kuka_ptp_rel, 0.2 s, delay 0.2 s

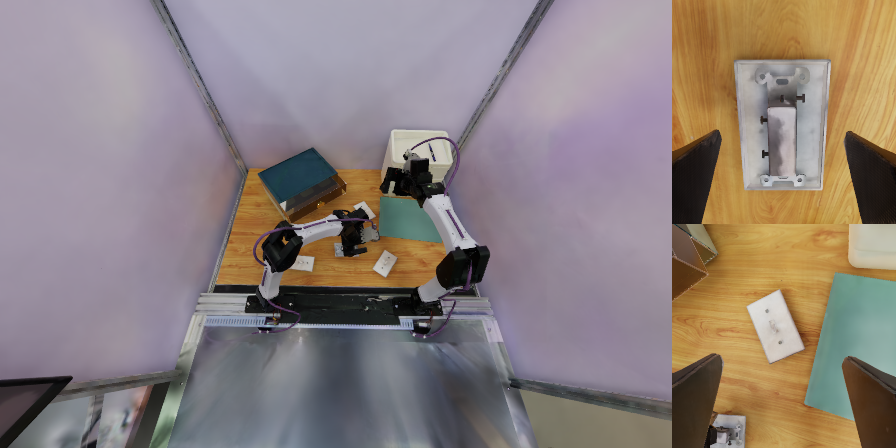R joints 10 90 86 -33 -9 14, 431 -195 252, 75 28 -60, 13 -95 -28, 85. L joints -52 115 87 -44 11 32, 251 -32 51, 3 -35 -94, -100 -8 0, 85. Camera -158 25 954, 50 1 -86, 2 -100 0

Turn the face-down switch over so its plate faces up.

L: PTP_REL {A1 0.13, A2 0.15, A3 -1.02, A4 1.34, A5 0.05, A6 0.14}
L: GRIP(85.4)
